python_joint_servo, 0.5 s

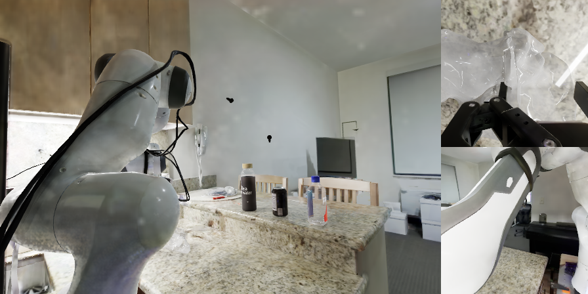R joints 31 24 27 -111 -15 133 35, 352 509 276, 0 -1 -100, -53 85 -1, 74. Camera -87 -350 569, 71 70 3, 70 -71 -4
arm.servo_j([0.535, 0.424, 0.463, -1.937, -0.263, 2.313, 0.606])
arm.gripper.move(0.074)

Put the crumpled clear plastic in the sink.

arm.servo_j([0.538, 0.438, 0.459, -1.938, -0.270, 2.326, 0.609])
arm.gripper.move(0.013)
